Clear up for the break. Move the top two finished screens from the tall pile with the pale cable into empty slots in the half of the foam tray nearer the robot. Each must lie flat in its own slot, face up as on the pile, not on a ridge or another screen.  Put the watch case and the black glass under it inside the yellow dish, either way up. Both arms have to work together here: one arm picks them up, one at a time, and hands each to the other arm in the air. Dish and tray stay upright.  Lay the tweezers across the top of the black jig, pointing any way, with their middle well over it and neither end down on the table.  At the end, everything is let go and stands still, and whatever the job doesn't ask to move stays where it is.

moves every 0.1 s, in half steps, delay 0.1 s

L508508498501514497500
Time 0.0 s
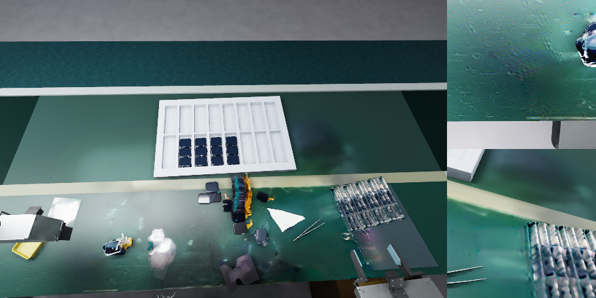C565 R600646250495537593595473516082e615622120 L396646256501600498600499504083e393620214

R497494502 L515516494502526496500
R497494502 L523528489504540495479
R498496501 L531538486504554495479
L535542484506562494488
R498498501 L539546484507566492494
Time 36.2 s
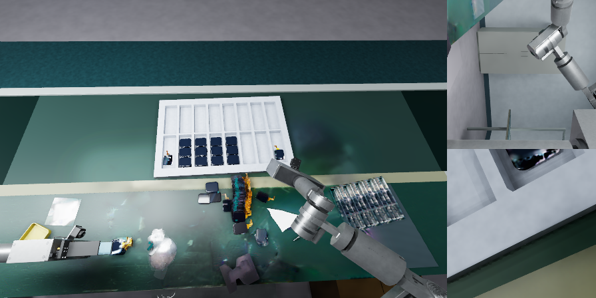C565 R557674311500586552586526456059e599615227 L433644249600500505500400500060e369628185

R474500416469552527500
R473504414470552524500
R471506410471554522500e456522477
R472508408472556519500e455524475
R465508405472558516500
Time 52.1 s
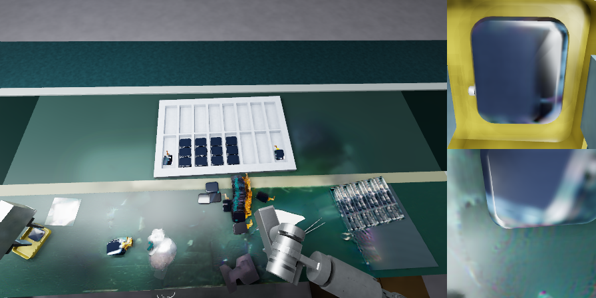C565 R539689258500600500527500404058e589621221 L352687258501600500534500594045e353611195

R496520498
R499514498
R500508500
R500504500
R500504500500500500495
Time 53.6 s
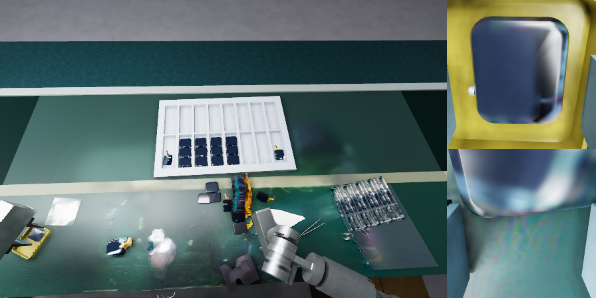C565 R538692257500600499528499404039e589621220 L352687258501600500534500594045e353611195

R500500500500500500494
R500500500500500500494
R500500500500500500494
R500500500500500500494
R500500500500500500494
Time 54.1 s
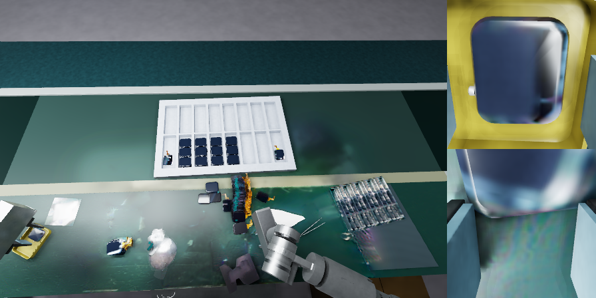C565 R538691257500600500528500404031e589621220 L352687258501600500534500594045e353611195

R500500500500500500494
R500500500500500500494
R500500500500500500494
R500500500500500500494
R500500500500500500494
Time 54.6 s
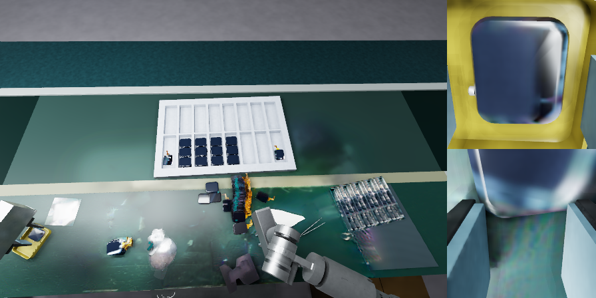C565 R538691258500600500529500404024e589621220 L352687258501600500534500594045e353611195

R500500500500500500494
R500500500500500500494
R500500500500500500494
R500500500500500500494
R500500500500500500494
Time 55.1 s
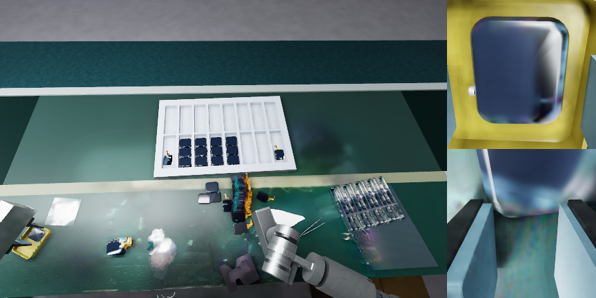C565 R538691258500600500529500404019e589621220 L352687258501600500534500594045e353611195

R500500500500500500495
R500500500500500500507
hold
hold
hold
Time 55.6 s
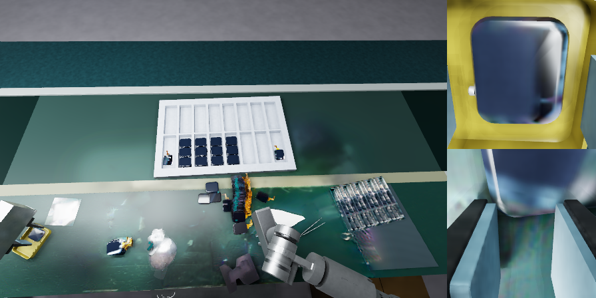C565 R538691258500600500529500404018e589621220 L352687258501600500534500594045e353611195

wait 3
R500494500500500500514
R502490499500500500505
R507484500500498500513
R511480503500496500514
R521480504500492500523
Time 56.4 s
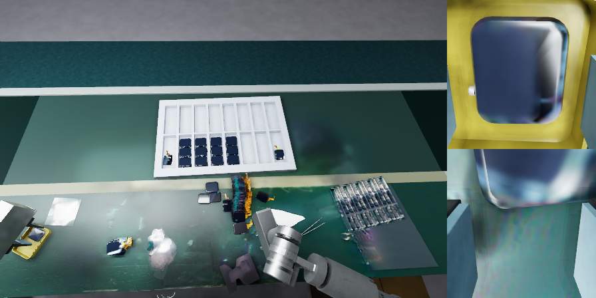C565 R539689256500600499530499405039e591621220 L352687258501600500534500594045e353611195

R529480502500490500518
R530482503503490501507
R530486503503490501500
R526490501500492500500
R520492502500494500500
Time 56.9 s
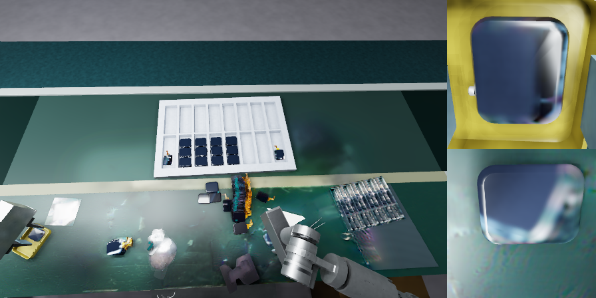C565 R547684257500600500539500408059e597621221 L352687258501600500534500594045e353611195

R510496501
R503498501
hold
hold
R498508501
R496514500
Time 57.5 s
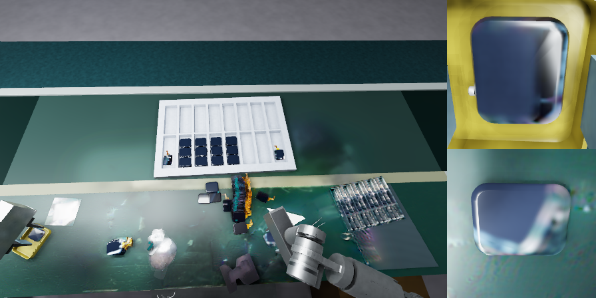C565 R548684257500600500540500408059e598621221 L352687258501600500534500594045e353611195

R497520499499502498500
R497526499499504498500
R495524499
R495522499500502500500
R497516499
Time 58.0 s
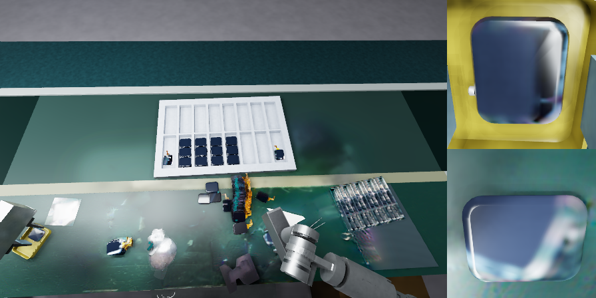C565 R547690257501600500537499407059e597622220 L352687258501600500534500594045e353611195

R499510498
R500506500
R500504500
R500502500500500500495
R498500501500500500495
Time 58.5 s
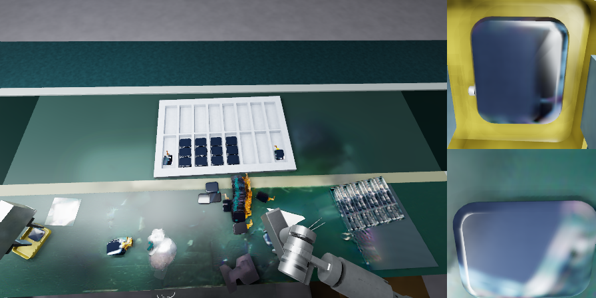C565 R547692257500600500537500407056e597622219 L352687258501600500534500594045e353611195

R497500499500500500494
R500500500500500500494
R500500500500500500494
R500500500500500500494
R500500500500500500494
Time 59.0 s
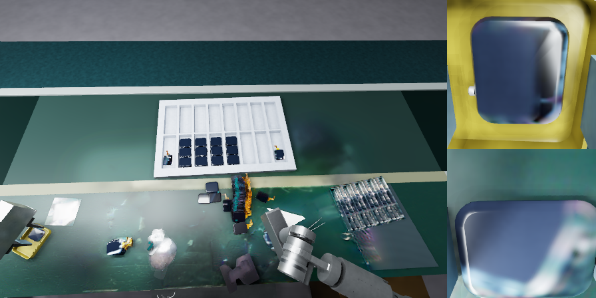C565 R547692257501600500537500407047e596622219 L352687258501600500534500594045e353611195

R500500500500500500494
R500500500500500500495
R500500500500500500495
R500500500500500500507
hold
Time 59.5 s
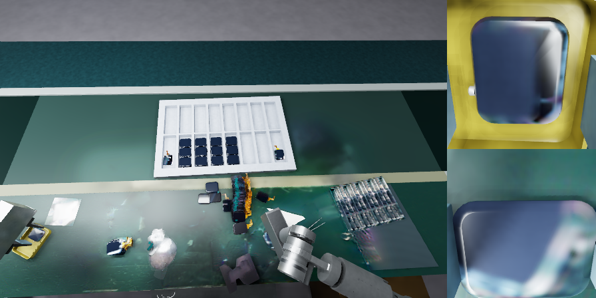C565 R547692257501600500537500407046e596622219 L352687258501600500534500594045e353610195

hold
hold
R500488500 L500492500
R500474500 L500482500
R496460500499502503500 L505472501
R494450501499502505500 L510462501501502497500
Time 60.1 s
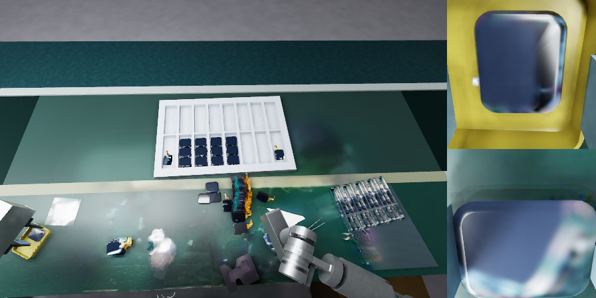C565 R546687256500600499537499407046e597622220 L353684258501600500535500594045e352610195

R484448500497506515500 L530460499502508487500
R474450499497510523500 L550458499503514482500
R464458498494514534500 L577462497505522474500
R454464497490516543500 L596466495507526464500
R452466493488516544500 L607468493509528460505
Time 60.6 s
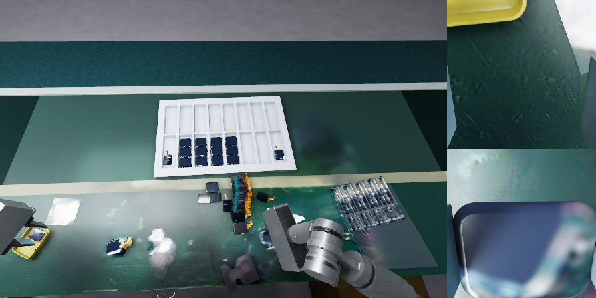C565 R537674256473596495527503404046e601623219 L370673257523597502548487587045e351610193

R450464494488514544500e507526468 L614470494513530458505e521528488
R451466491489510545500e502528464 L615470491515530459506e527536487
R448464491490508547500 L618468492519528457500
R448464491490506547500 L618470492520526458500
R448464491492506546500 L616470493520524458500
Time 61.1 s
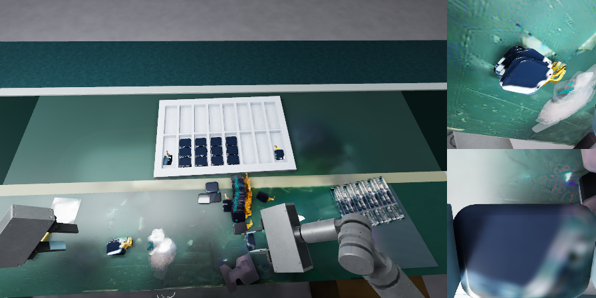C565 R523664254433574491516503401046e603629210 L402664255560580504558452566053e357617190

R448464491492506546500 L616470493523524456500
R447462492493504548500 L616468493526522457500
R440458493493504552500 L617468490527518459500
R438456492492506553500 L617468490529516458500e573548486
R439458494491508552500 L617468490529514458500e581548488
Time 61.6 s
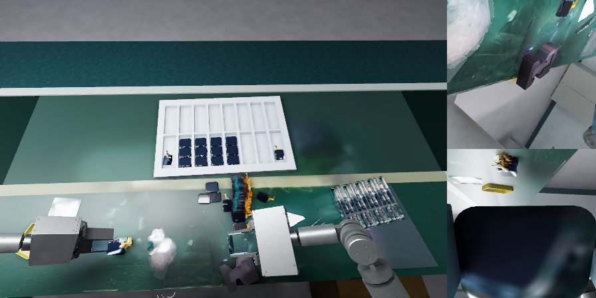C565 R507652252406533491510503401046e599634201 L435655253588547505542417537054e371627187

R439458494490508550500 L619468493531512459500
R449466495491506540500 L616468493531510459500
R461474497494504529500 L615468491530508460500
R481486499496502514500 L604474492525506467500
R496496500 L596478495521504472500
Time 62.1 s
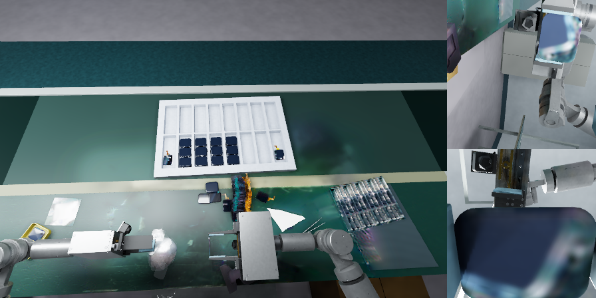C565 R495645251400501495505500400046e590636196 L466646251599510505510401507054e391636185

Re514498508 L581484497514502480500
Re518498511 L569490499506500490500
R503504501 L557496502
L548500500
L537500499
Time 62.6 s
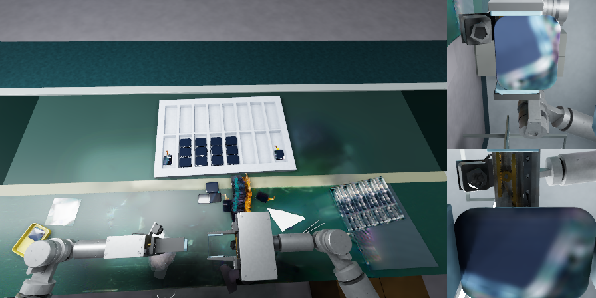C565 R495644251400501496504499400046e591636197 L484644251600500505500400500054e404638185

L526498501
L513498502
Re511498507
Re511498507
hold
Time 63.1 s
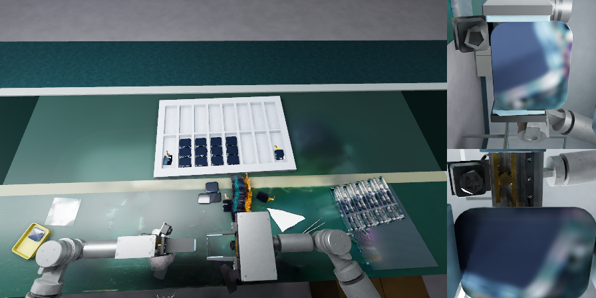C565 R495644251400500495505499400046e592636197 L487644251600500505500400500054e407638186

hold
hold
L506500499500500500496
L512498497
L517496497
L521496497
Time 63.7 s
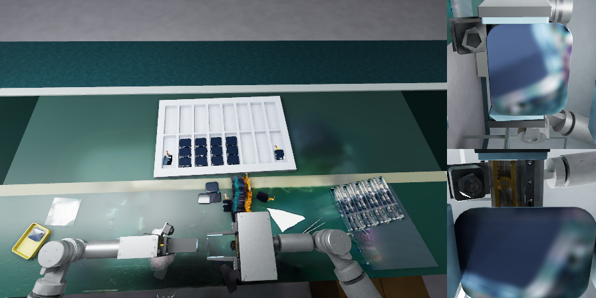C565 R495644251400500495505499400046e592636197 L490644251600500505500400500051e407638186

L524496498e495500503
L524496498e490500503
L519500496
L515500498
L511500498
